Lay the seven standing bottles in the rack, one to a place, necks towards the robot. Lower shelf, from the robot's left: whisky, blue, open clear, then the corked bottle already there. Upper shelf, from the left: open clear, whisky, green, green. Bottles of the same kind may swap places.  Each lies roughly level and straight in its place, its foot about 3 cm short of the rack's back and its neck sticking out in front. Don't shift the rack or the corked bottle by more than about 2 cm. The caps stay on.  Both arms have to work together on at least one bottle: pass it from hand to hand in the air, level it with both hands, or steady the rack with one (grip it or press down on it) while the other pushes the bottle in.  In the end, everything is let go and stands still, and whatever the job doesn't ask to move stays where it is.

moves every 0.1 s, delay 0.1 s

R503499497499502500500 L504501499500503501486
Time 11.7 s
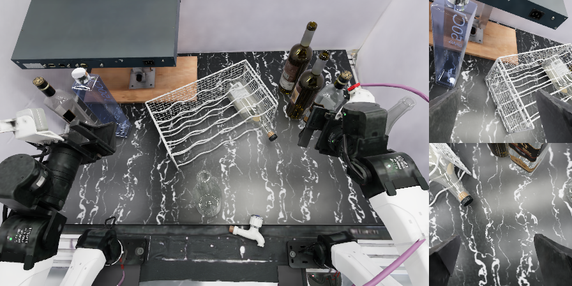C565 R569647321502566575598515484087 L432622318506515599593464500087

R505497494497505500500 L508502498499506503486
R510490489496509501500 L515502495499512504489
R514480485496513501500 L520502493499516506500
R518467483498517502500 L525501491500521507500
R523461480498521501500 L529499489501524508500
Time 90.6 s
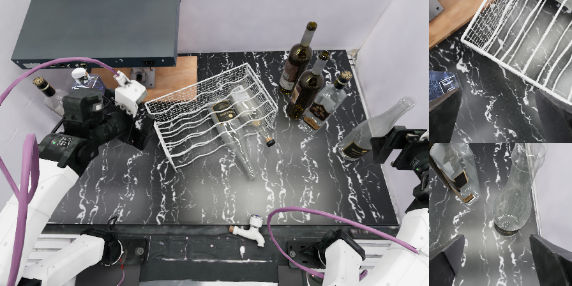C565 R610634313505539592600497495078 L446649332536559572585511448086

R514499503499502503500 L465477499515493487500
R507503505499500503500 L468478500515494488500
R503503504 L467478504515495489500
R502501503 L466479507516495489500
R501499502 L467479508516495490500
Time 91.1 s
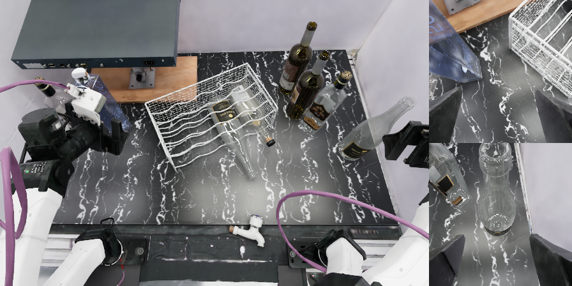C565 R614634314507540591600499493078 L430647331529548583593507463086

R501498501 L479480508514499493500
R501499501 L486479511513500495500
L489479514512501496500
L486482514511500496500
L485485514509500497500
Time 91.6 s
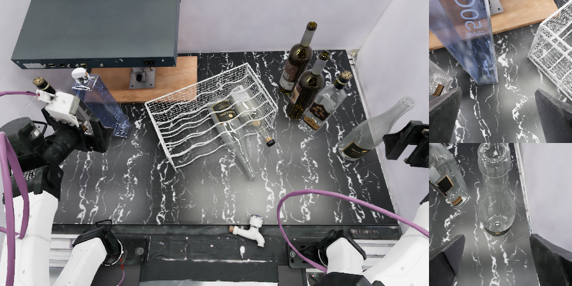C565 R614634314507540591600500493078 L419645332523537590597503474086

L488488513508500497500
L491488512507501498500
L496488509506502498500
L496490510505502499500
L497492510504502499500
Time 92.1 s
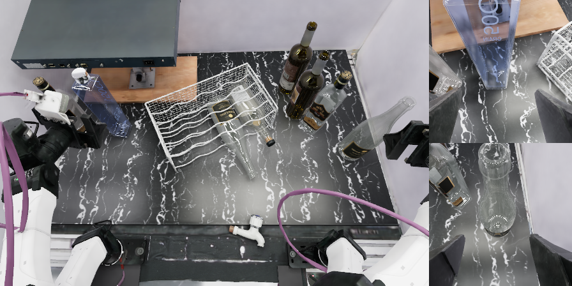C565 R614633314506540592600500493078 L415644334520534592598502478086

L496495512503502499500
L495496512502502499500
L496494510503502499500
L497491508504502500500
L497488507505502500500
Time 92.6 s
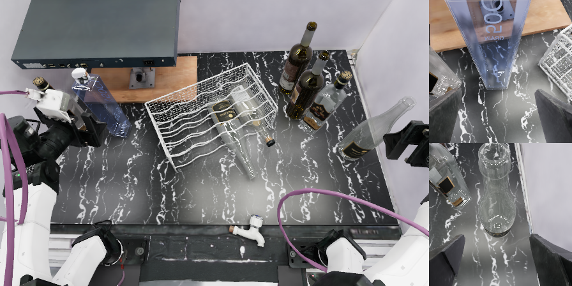C565 R614633314506540592600500493078 L414647336520535591598500478086

L498488507505502500500
L498489506504502500500
L498489506504502500500
L499490506504502500500
L500490505503502500500
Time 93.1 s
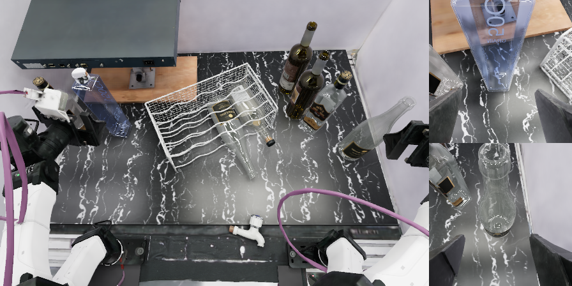C565 R614633314506540592600500493078 L413646337520534592598500478086

L501490504503502500500
L501491502
L499492502
L499493502
L499495501
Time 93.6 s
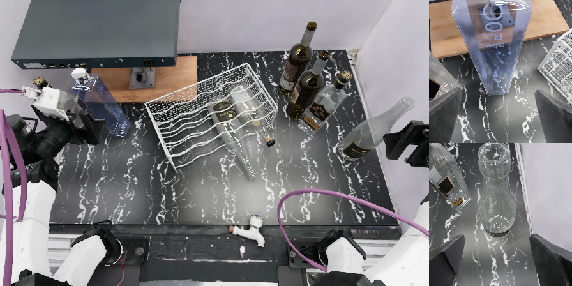C565 R614633314506540592600500493078 L414644338522532592597500476086

hold
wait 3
L498501505500497500500
L497500511500494500500
L499501522501493500500
L502502532501493501500
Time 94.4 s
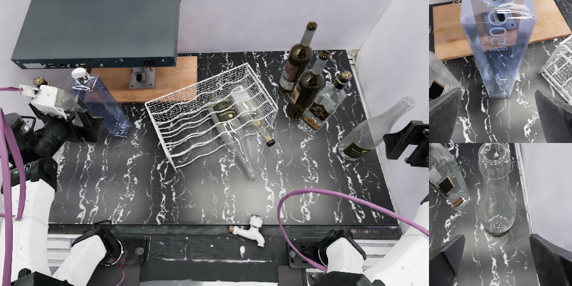C565 R614633314506540592600500493078 L413644339521531593598500478086

L502500526502495501500
L501500526502495502500
L499498523503496502500
L501497523503497502500
L503499522502498501500
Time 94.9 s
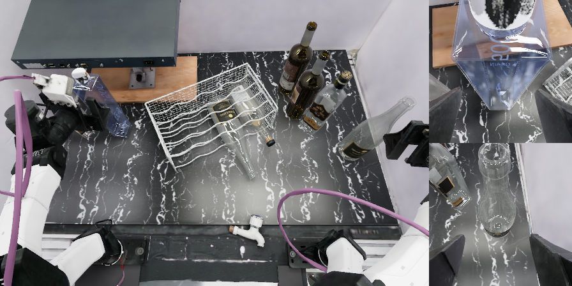C565 R614633314506540592600500493078 L415646348518532593598500481086

L502498518502498501500
L502497516502498502500
L502497514502499502500
L502497511
L502499510
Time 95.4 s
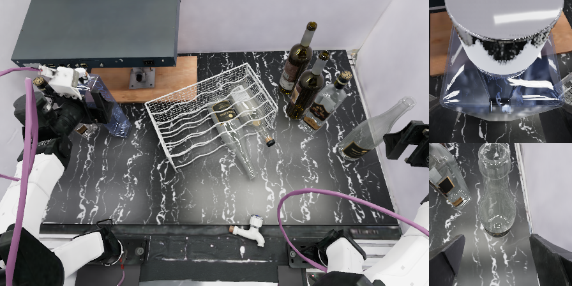C565 R614633314506540592600500493078 L416647354518532593598500481086

L503500510
L505501511501500501500
L504501509
L503498506501500501480
L502497504501499501480
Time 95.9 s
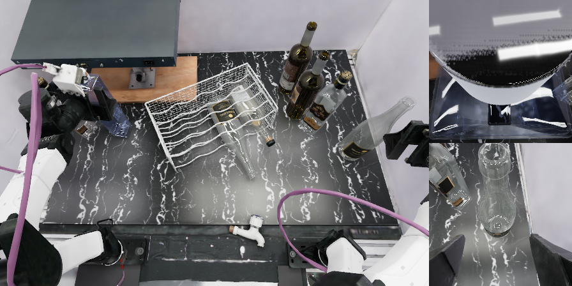C565 R614633314506540592600500493078 L416648357519532593598500480084

L502496503501499501485
L502497503
L502498502
L502499502
hold
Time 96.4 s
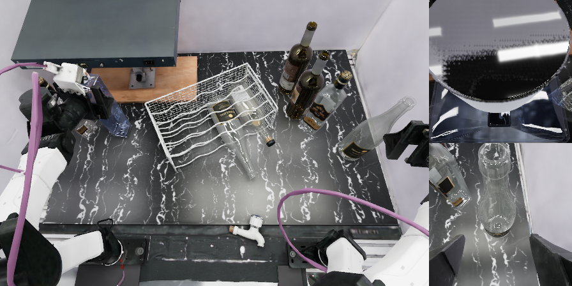C565 R614633314506540592600500493078 L417648357519532593598500480066

L499499501501500501488
L499499500501500501488
L499500500500500501491
hold
hold
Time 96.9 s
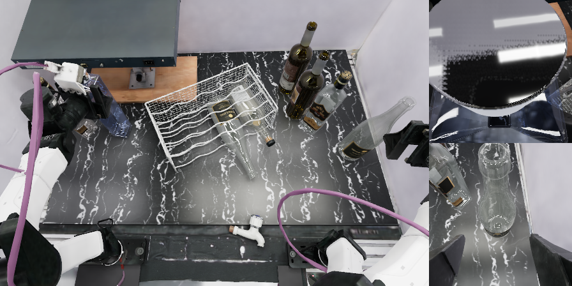C565 R614633314506540592600500493078 L417648358518531593598501481058

hold
L500500500500500500460
L500500500500500500460
L500500500500500500460
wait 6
L500492502503501501490
L499484505506501502490
L499479506508501502490
L500474506510501502490
L500469506510501502490
L501463505510501502490
L501451504509501503490
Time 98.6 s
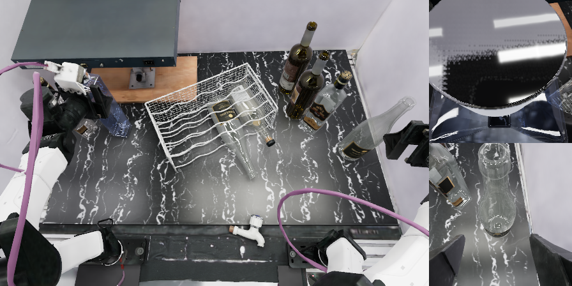C565 R614633314506540592600500493077 L417648358518532593598501481057

L500440503509501503490
L500432501510501504490
L500431497510500505490
L509440485509501510490
L516447474508502513490
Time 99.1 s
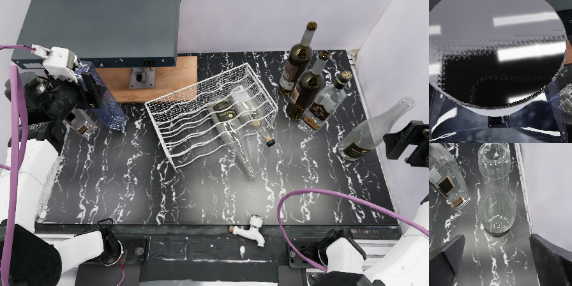C565 R614633314506540592600500493077 L416636359517531593598502481057

L527449466510504517490
L531448465511506519490
L527451470513505519490
L526454472514505520490
L525455473514504520490
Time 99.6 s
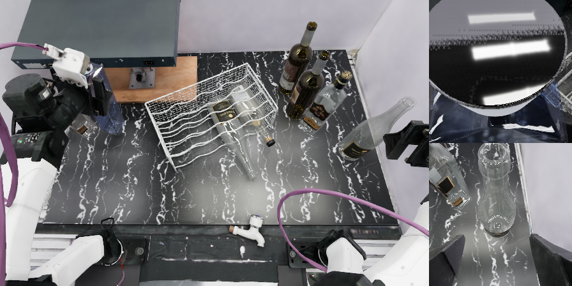C565 R614633314506540592600500493077 L428628348519532593595519474057

L522458476514504518490
L523457475515504518490
L523455475516504518490
L518457479515503516490
L520456477516504516490
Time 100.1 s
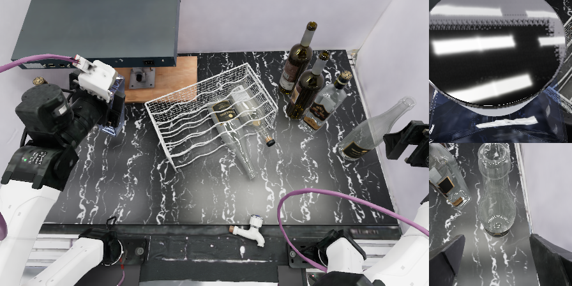C565 R614633314506540592600500493077 L442622338524531592584541464057

L520454476517504516490
L513456481517502513490
L516454478517504513490
L516454478518504513490
L520455475518504515490
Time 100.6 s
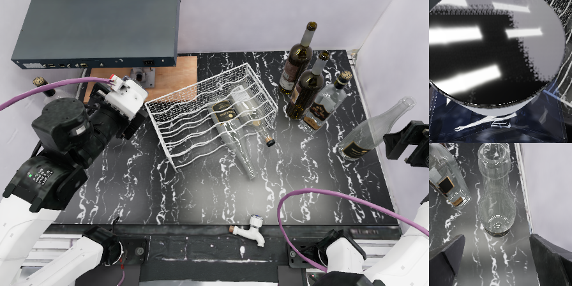C565 R614633314506540592600500493077 L453619330529530591571557459057

L525456472518506515490
L524458473517506515490
L520461474517504515490
L508465483515500510490
L510470484514501509490
